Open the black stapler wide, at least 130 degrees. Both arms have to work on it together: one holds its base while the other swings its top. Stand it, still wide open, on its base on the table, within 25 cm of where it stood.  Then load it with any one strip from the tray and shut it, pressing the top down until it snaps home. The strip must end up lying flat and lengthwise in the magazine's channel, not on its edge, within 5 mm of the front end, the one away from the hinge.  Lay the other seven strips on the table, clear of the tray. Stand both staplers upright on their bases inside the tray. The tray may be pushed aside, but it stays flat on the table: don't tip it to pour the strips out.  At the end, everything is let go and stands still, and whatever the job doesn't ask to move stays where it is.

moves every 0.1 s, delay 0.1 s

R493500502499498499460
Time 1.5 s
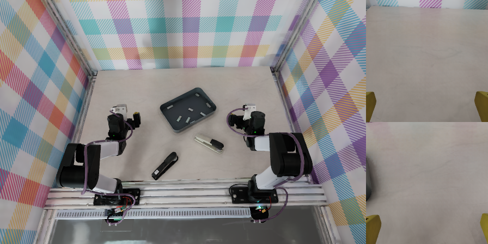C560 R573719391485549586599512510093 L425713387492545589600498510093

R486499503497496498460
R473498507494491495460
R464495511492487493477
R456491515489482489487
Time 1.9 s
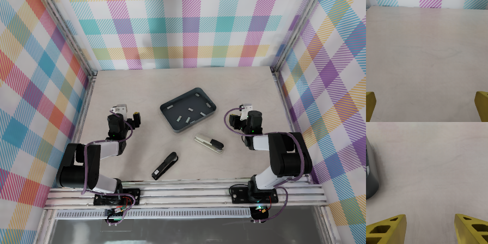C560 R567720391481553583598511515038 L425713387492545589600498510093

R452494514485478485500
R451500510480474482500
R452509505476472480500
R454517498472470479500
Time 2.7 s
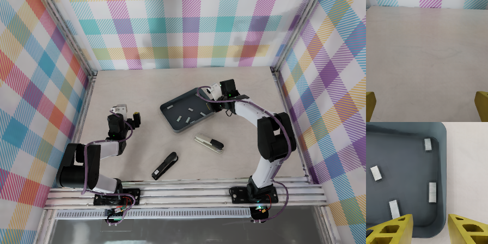C560 R534713406468581549579494561031 L425713387492545589600498510093

R461514484474474484500
R468514481477479487500
R473513481480483489500
R481512479483487491500
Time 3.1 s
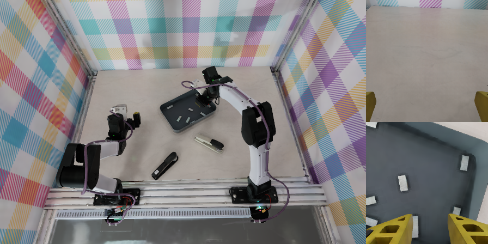C560 R517714409472592526561496579031 L425713387492545589600498510093

R486511482485490493500
R493510483488493494500
R498510485491496496500
R501510485492497497500
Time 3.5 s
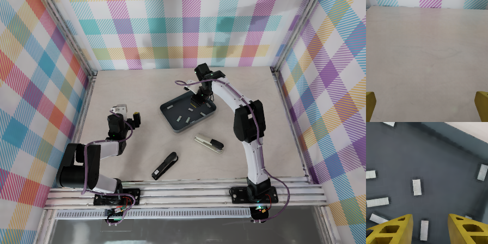C560 R514714408474595518556499583031 L425713387492545589600498510093

R500509488493497497500
R500509489494497498500
R499508490495498498500
R498507492496498499500
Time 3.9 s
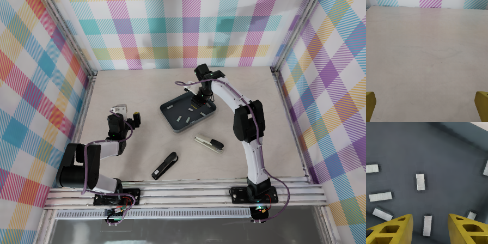C560 R514715406475596515555501584031 L425713387492545589600498510093

R498505495497499499500
R498503497
hold
hold
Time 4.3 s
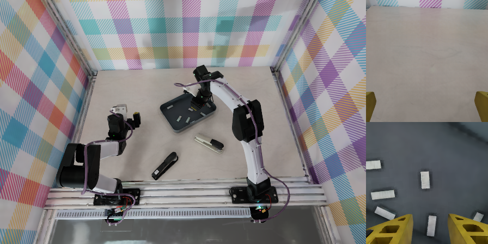C560 R514717405477596512554502584031 L425713387492545589600498510093

R499498501
R499498501
R499498501
R499498501
R499498501
R500498501
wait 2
R495505501500499501500
R490512503500498500500
R486525504500497500500
R483537506500496500500
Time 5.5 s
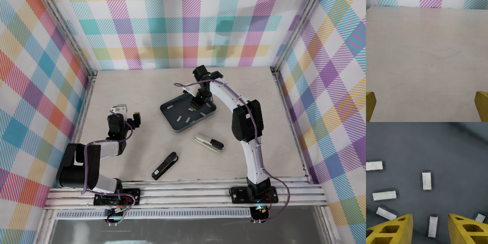C560 R512718405476596512553503585031 L425713387492545589600498510093

R486540507500497500500
R489538509
R493529508
R494523506
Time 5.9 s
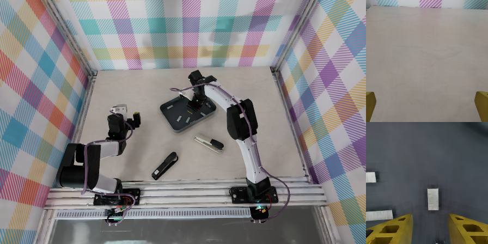C560 R508727406476597510551504586031 L425713387492545589600498510093

R495520504
R496520502
R498520500
R500519499
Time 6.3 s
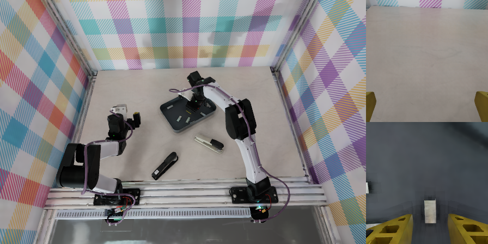C560 R507729408475596512550503586031 L425713387492545589600498510093

R501517499
R501516499
R501515498
R501514498
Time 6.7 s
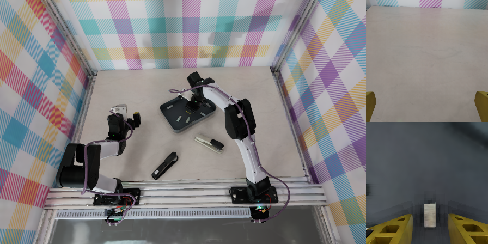C560 R507731408475596511550503586031 L425713387492545589600498510093

R501508499
R500502501
hold
hold
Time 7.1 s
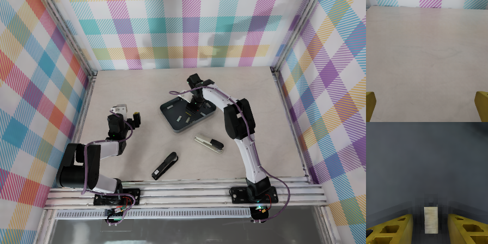C560 R507733408475596511550503586031 L425713387492545589600498510093

hold
R501501499
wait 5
R500501499500500500475 L506500501498499499462
R501502499500500500475 L513501501496498497462
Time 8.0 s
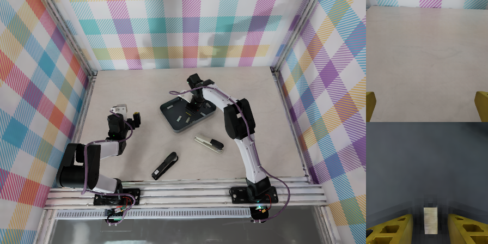C560 R507733408475596511550503586024 L425714387492546589600498510084

R501501498499499500489 L524501502491495494481
R501501497 L529496506489491491500
R501501497 L534493509484485487500
R501501497 L535498506478481485500
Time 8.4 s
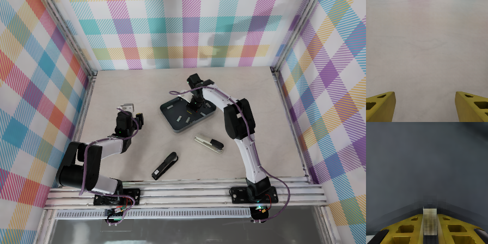C560 R506733408475596512550502586011 L435714388496554584599493509056

R503493496 L534506500471478483500
R505485495 L531514493466476483500
R509468493 L528518488463475483500
R513451492 L528518485462475483500
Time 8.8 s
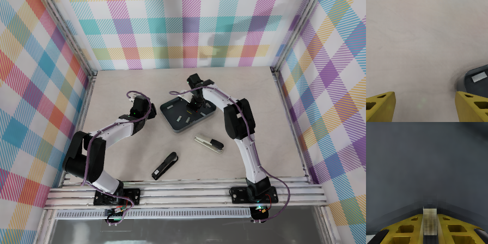C560 R506733408475596512549502587011 L452712394497575567593478529056

R521433483499502500490 L529517483461476482500
R526415478502504501490 L532515480461478481500
R540418468506506503490 L535513479461479481500
R553434455506508503490 L537511477460479480500
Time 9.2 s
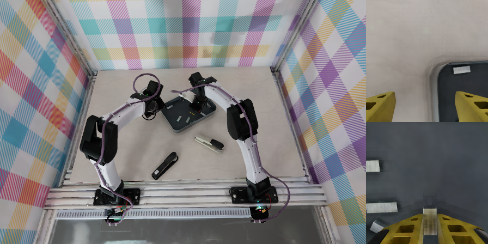C560 R511725401478597506550506587011 L461714397502590543582474551056

R559461449505508502490 L539510476460480480500
R554478457507508503490 L541509475459480480500
R536498477509506504490 L542507474460482481500
R521511492511504504490 L543506474460482482500
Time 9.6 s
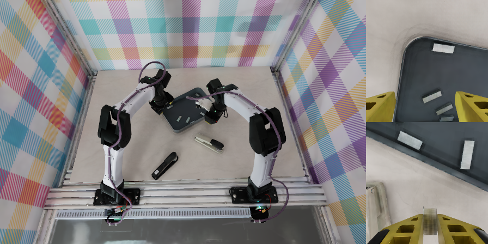C560 R531720380481598502557509582011 L475716399518597517565475571056

R506517509513502505490 L540505473463484485500
R499518517513501505490 L539503473465486487500
R496509523514501505490 L533503472470489490500
R495505526513501505490 L529502473473491492500
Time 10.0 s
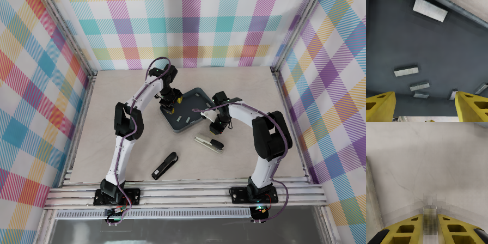C560 R536731374481598503558509581011 L488718400535594496551484584056

R496504522510501504490 L519505472477493496500
R498503518508501503490 L512508475481494498500
R499499515507501502490 L503508475483496501500
R500499511505502501490 L500506480487497502500
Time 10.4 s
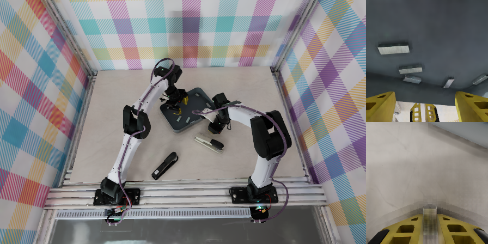C560 R535734378477597510558505582011 L496719398542590487546491588056

R502498509503502501490 L499505483489498502500
R502498508503502500490 L497505483490498502500
R502498508503502500490 L498504484490499502500
R502498508503502500490 L498504484491499502500
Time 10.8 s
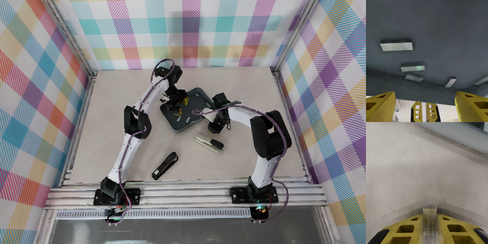C560 R534734378477597511558505582011 L496720397543589485545494589056

R502498507503502500490 L498503486492499502500
R503498506 L497503487493499502500
R503499504 L498500491496500501500
R502499503 L498500495
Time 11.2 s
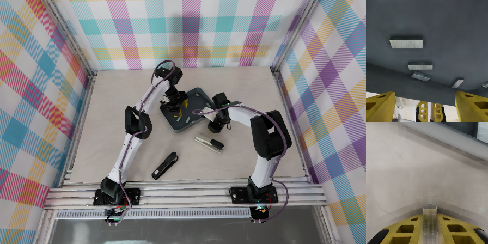C560 R534733379476596513558504581011 L496721394542588480544500590056

R502499502 L499498498
R502499501 L500495500
R502499501 L500494501
R502499501 L501492502
